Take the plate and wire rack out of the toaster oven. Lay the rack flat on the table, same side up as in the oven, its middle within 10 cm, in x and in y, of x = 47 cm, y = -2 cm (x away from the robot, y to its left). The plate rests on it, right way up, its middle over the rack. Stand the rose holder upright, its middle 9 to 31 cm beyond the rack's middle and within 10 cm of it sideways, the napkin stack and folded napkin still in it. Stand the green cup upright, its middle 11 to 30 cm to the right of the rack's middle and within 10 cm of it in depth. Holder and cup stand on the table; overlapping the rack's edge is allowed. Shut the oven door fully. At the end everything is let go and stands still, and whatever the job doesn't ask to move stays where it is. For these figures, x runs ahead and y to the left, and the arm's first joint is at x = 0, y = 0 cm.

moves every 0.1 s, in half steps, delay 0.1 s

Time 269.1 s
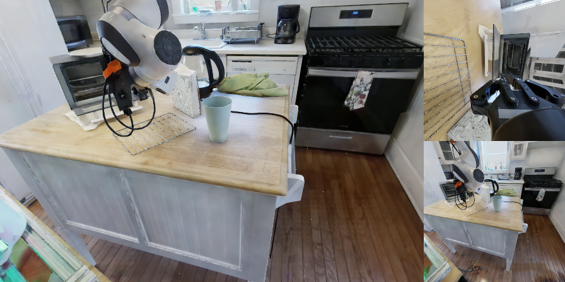C532 R424557439443543570472410533022e397441342

R441472559494508499500
R441470559496508500500
R441470559496506500500
R441472559496506500500
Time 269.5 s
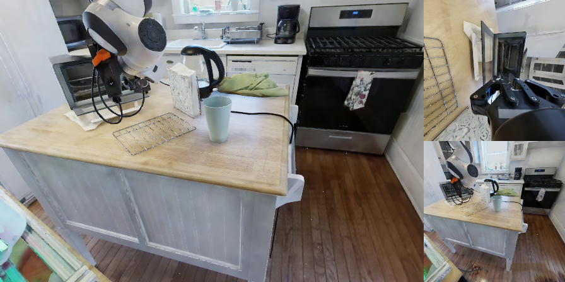C532 R414552448444544570473410534022e393439341

R443472560497506499500
R443472563497508499500
R445472566497508499500
R445472566496506500500
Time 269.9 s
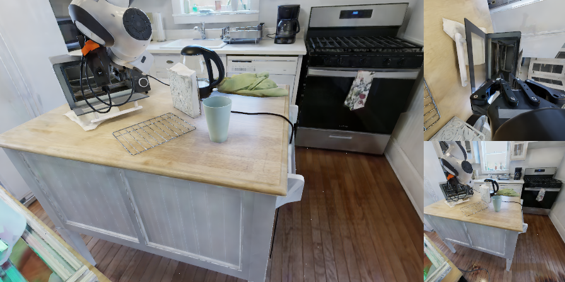C532 R405546457444543571473410533022e389438340

R446472568496506500500
R447472569497506499500
R450474567497508499500
R455478560497506499500
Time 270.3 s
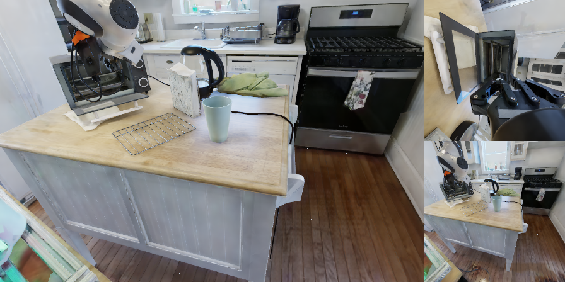C532 R396541466444543571473410533022e386438340

R463484550496506500500
R479492535496506500500
R484496531496508500500
R488500529496508500500
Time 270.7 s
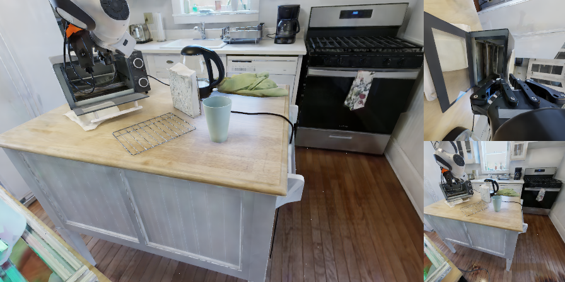C532 R391537471444543571473410533022e385438340

R487500527497506502500
R486502526497506502500
R487504525496506500500
R488506526496506500500
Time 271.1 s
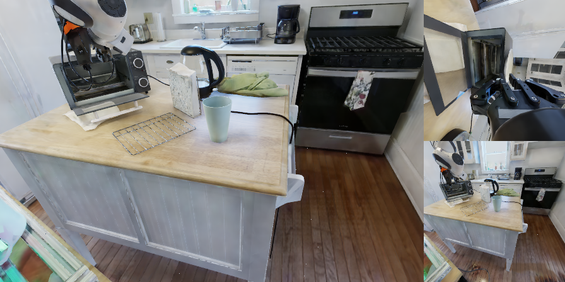C532 R389535473444543571473410533022e384438341

R488506526497506499500
R488506526497506499500
R492510521496506500500
R495514518496506500500
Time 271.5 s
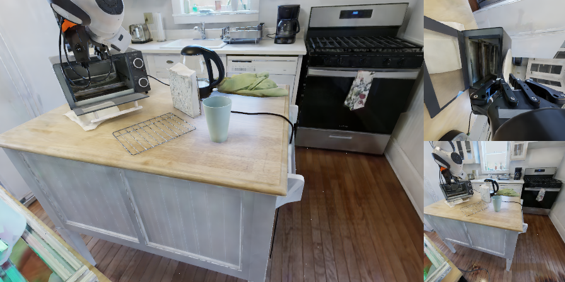C532 R387534475444543571473410533022e384438341

R498516515496506500500
R500516514496506500500
R501516513496506500500
R501516513496506500500
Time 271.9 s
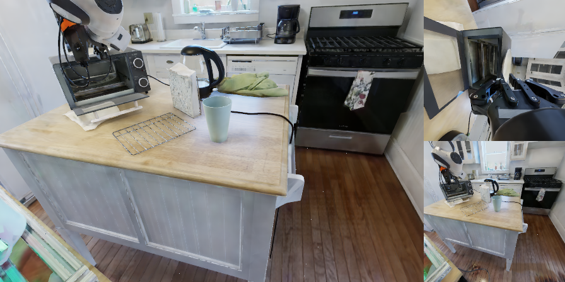C532 R387534476445543572473410534022e384438341

R499516513
R499512510
R502508506
R504502502
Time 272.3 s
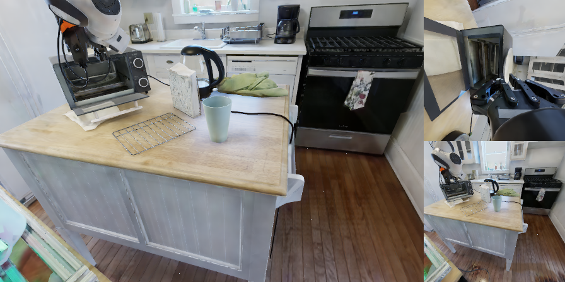C532 R386536477446544572474410536022e384439342

R506498501
R504496500
R501498497
R498498497
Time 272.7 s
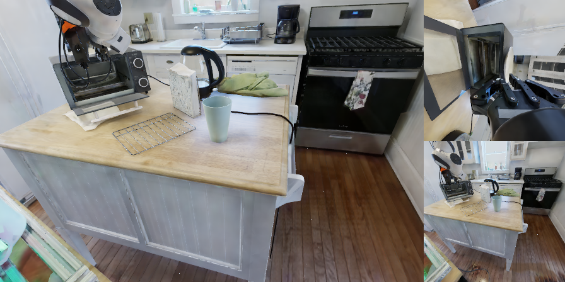C532 R387536478447544572474410536022e384439343

R498498497
R498498497
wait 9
R488506510
R477514524
R470518538
R469524548
R474528552
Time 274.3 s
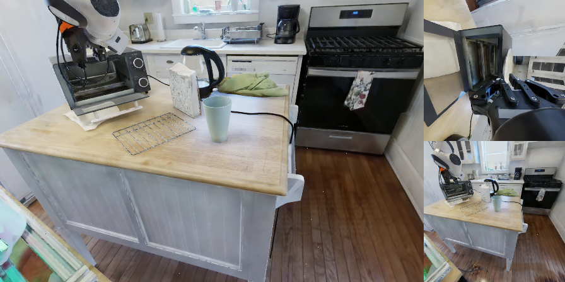C532 R382536479445543572475410535022e384439344

R486526545
R491522541
R494518539
R493514538
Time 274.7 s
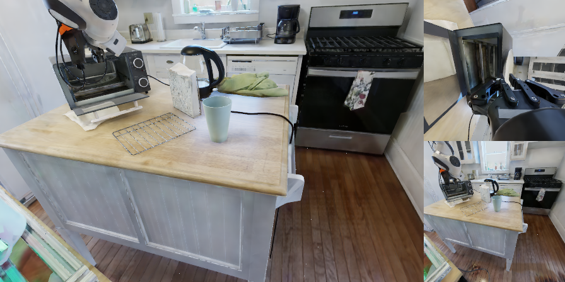C532 R380538483445543571476410536022e383440348

R494514532
R492514531
R492514531
R493514533
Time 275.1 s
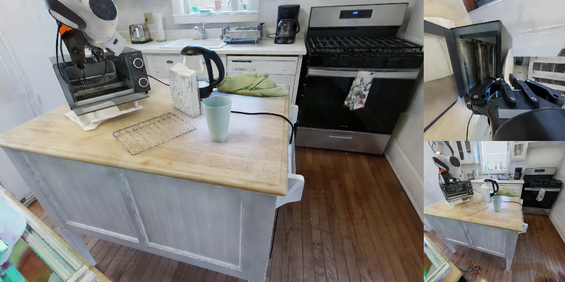C532 R378538485445543571475410536022e383441350

R493514533
R497514528
R499514524
R501514521
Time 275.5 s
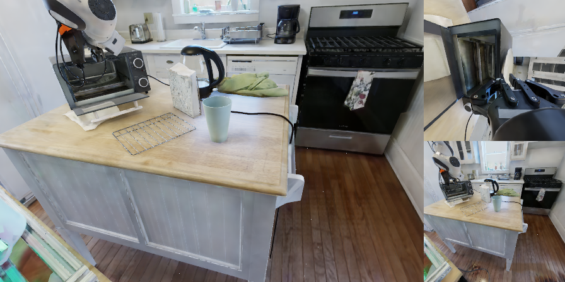C532 R377538487445543571475410535022e383442351

R502514518
R502512515
R502508511
R503504505
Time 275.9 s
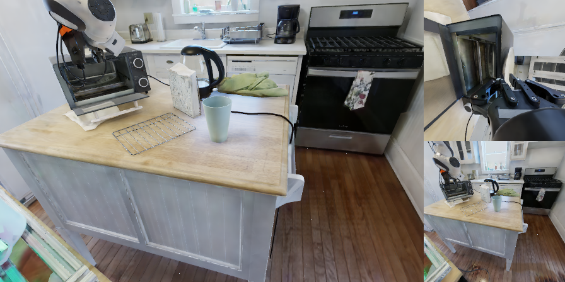C532 R377540489446544572475410536022e383442353

R506500501
R503498498
R502496496
R501496497
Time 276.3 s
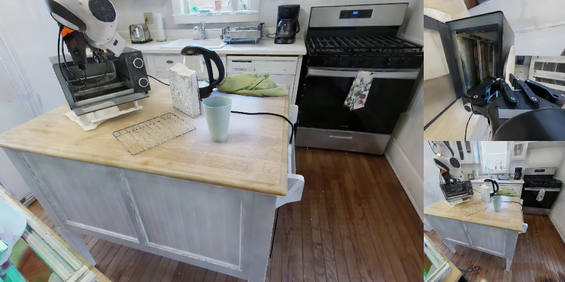C532 R377540490447544572474410536022e383443353

R498498497
R498498497
R498498497
R498498497
R500498496
R500498496
R500498496
R500498496
R500498496
R500498496
R500498496
R498498497
R498498497
R498498497
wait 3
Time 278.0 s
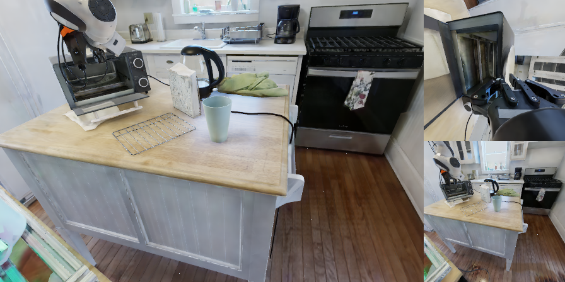C532 R377540489447544572474410536022e383443353

hold
hold
R498500501500498500478
R498500501500498500478
R500500500500498500481
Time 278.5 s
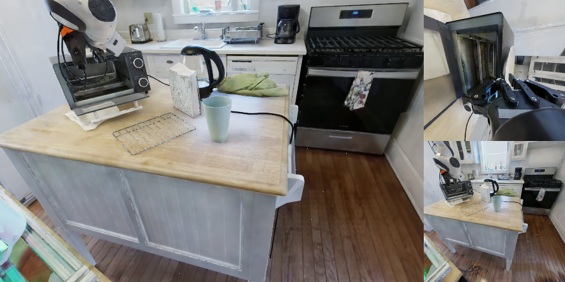C532 R377540489446544572474410536010e383443353

R501500502500500500490
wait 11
R510484489
R519468478
R535468454
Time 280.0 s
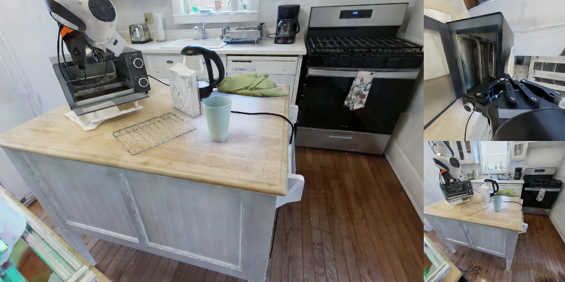C532 R378539489447544572474410535003e384442352

R547470432
R552480414
R552486407
R550490404
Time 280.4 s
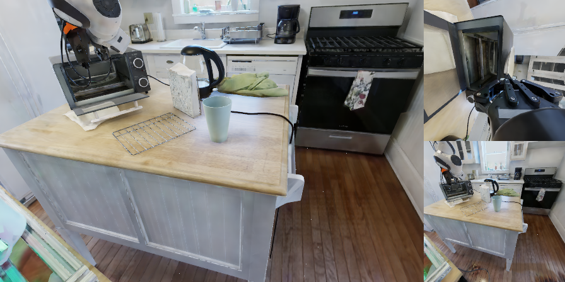C532 R386537481447544573474410535003e384440346

R548490405
R547490406
R548490408
R549494409
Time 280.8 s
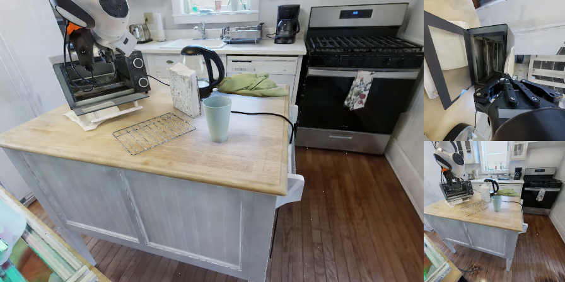C532 R395537469447544572475410536003e385438339

R550500411
R550508416
R551514420
R552522426
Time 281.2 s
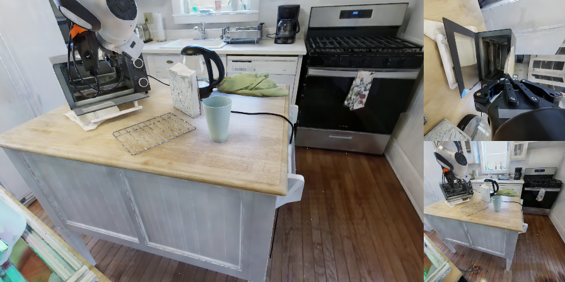C532 R404539457447544572475410536003e386437334

R553528431
R554534432
R554540437499496498497
R557544440
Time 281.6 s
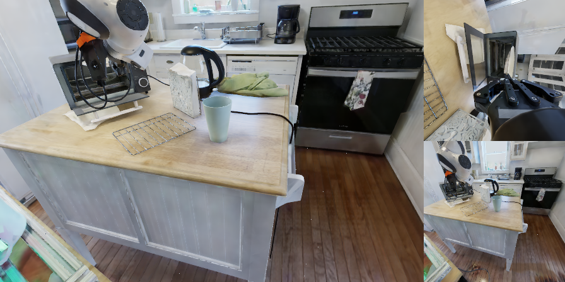C532 R412544447447544572475410536003e388437333

R559550443
R560552445
R560554445
R563554446
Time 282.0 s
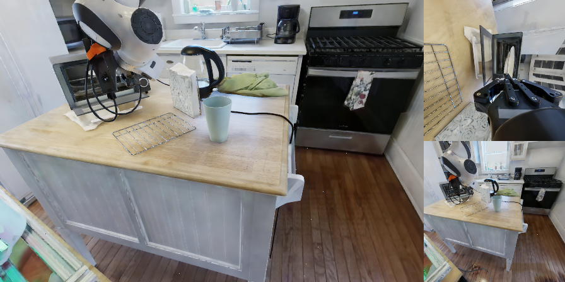C532 R421551438447544572474410536003e392438335

R564552447
R566552448
R568552450
R569552451
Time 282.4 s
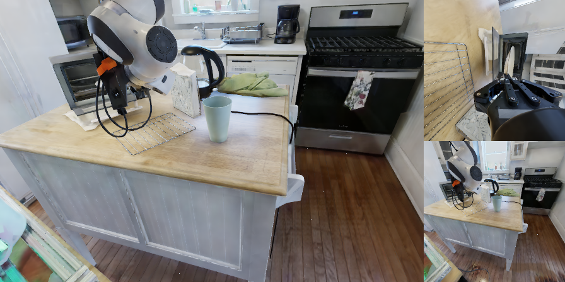C532 R430558429447544572475410536003e398440338

R569554451
R569554451499494498497
R569554449499494498497
R569556449497494499497
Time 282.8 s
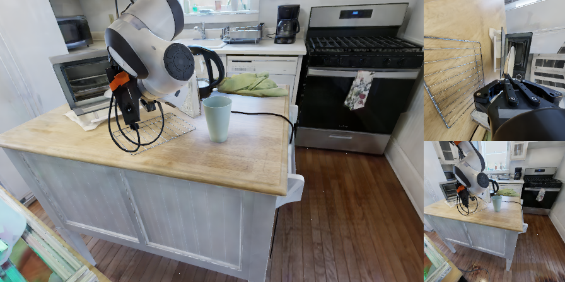C532 R438565421447544572474410536003e404443342

R571556448497494499497
R569556449497494499497
R569558449497494499497
R566562451496494498497
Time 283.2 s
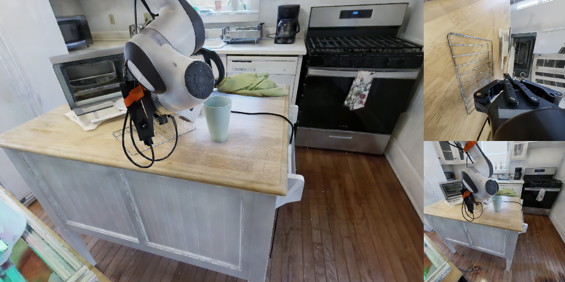C532 R448572413446544572474410536003e412448346

R561564454496494498497
R545552466496494498497
R531552478496494498497
R522550486496494498497
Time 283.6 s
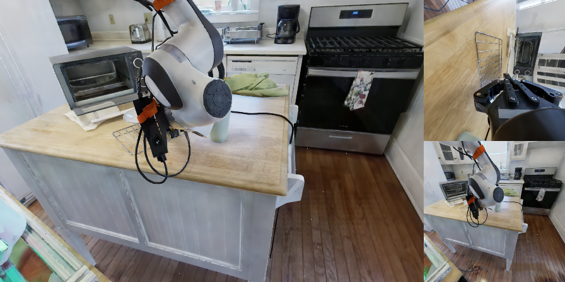C532 R455580407447546571473411537003e419453350

R516546492495494496497
R515542493496496498497
R512536497496498498497
R513532499
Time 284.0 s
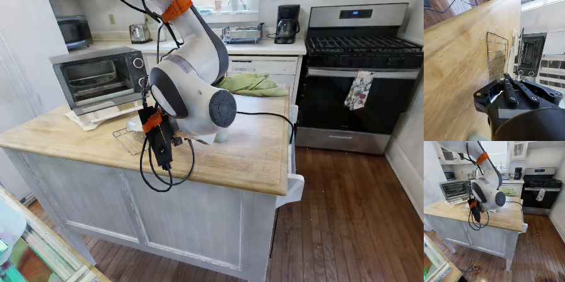C532 R455585405446547570472412538003e422457352

R513530501495498496497
R512528504
R512530504497500495497
R510530505497500495497
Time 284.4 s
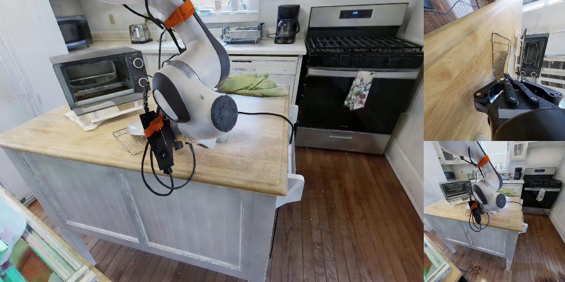C532 R456588404445548569472412538003e423458353

R512526507497500495497
R513522509497500495497
R514516510
R514514510
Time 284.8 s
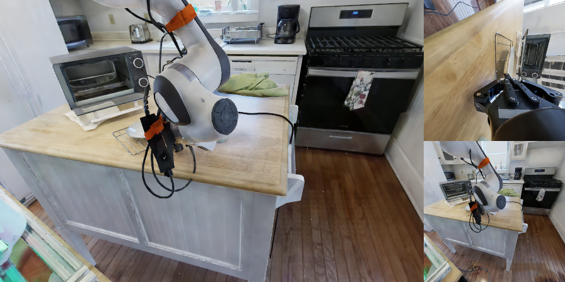C532 R455589404445548568471412538003e424459354

R513514509
R512514507
R512514507
R509514504
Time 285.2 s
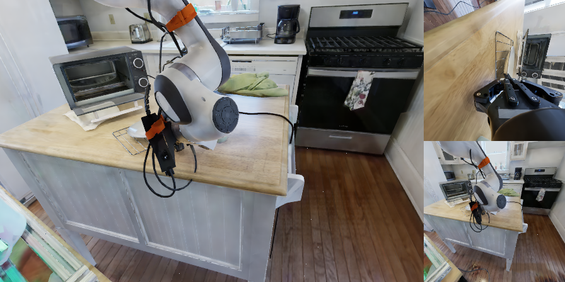C532 R456590405445549568470413538003e424459354

R508512502
R504510500
R503508498
R503506498
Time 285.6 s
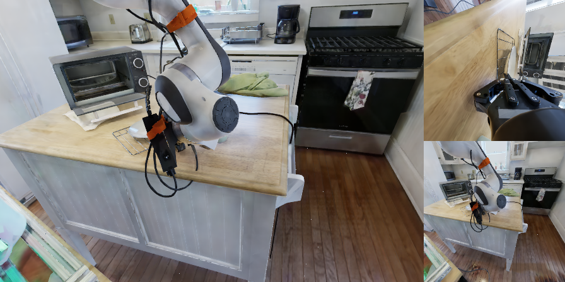C532 R457591406446549568470413539003e424460355

R503504498
R503504498
R503504498
R502504499499502498517
R502504499499502498517
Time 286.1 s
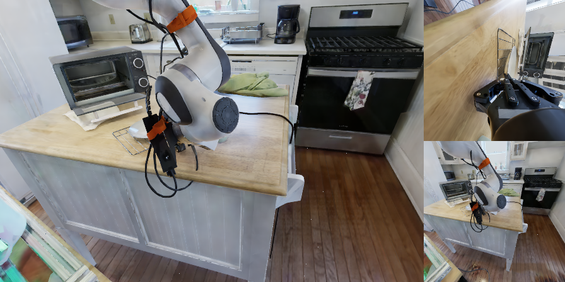C532 R457591405446550568469413539004e424460355

R499500498500500500516
R491492501502498503507
R494498499
R492498498
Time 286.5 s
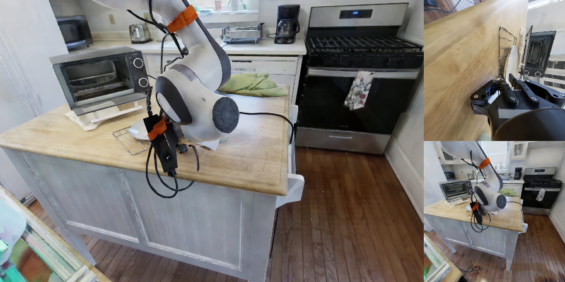C532 R458591405447550568469414540020e424460354

R492498498
R492498498
R492498498
R492498498
R492498498
R501494487
R511490476
R521480463
R532470453
R523440462505500504500
R512414474508500505500
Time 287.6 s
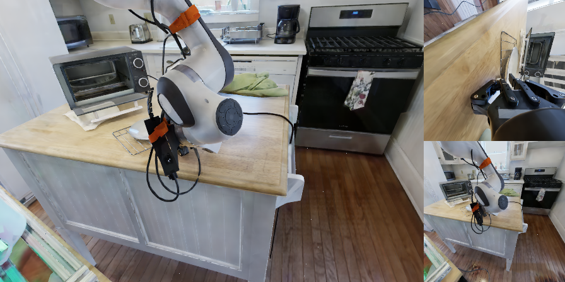C532 R460590400447550568470414540020e425459353

R475420495508500505500
R445432511
R416450521
R400464526
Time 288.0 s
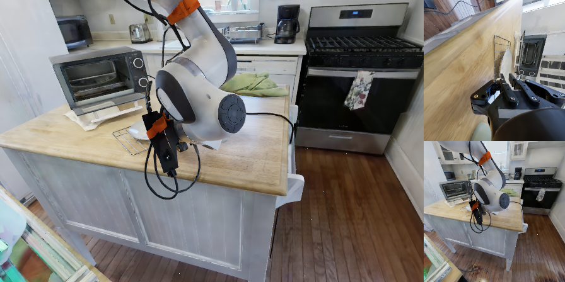C532 R456584400445547569472412537020e422456350

R399472531
R403476534
R408476535501506497500
R409476532501508494500
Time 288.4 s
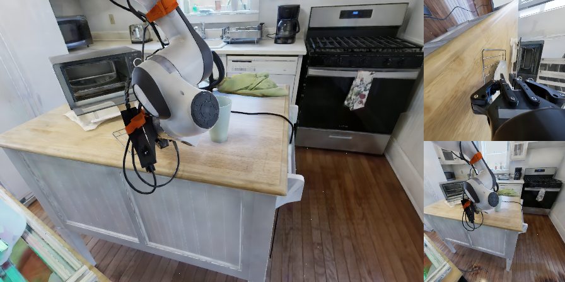C532 R441584404443546568473411538020e416452350

R411476531503508493500
R411476531503508493500
R411476531503506493500
R411478531503506493500
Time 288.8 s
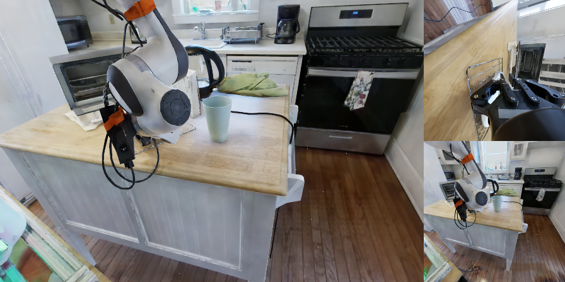C532 R427584409443547568473412538020e410448349

R412478530504506495500
R412480530504506495500
R413480527503506493500
R413482527503506493500
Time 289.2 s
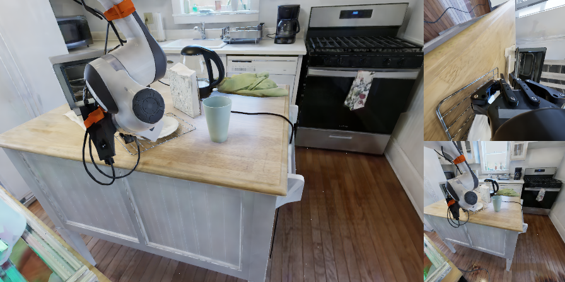C532 R413584414444546569474411538020e404445348

R413480527503504493500
R414480529503504493500
R416484532503504493500
R417488534503504493500
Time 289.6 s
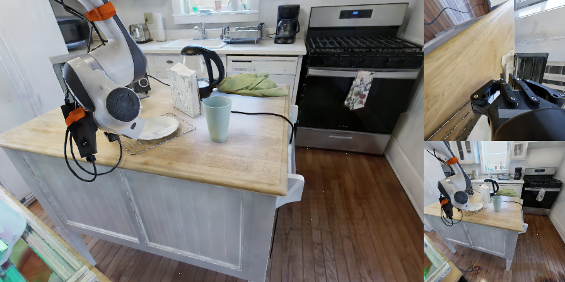C532 R399585418444547569474412539020e399444348

R426492536503504493500
R437496535503504493500
R451496531504504495500
R474494522504504495500
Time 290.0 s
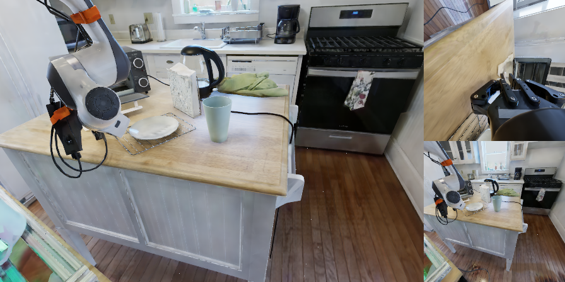C532 R388586423445547569473412538020e395443350

R483498518502504496500
R487500518501504494500
R486504519501504494500
R486504519
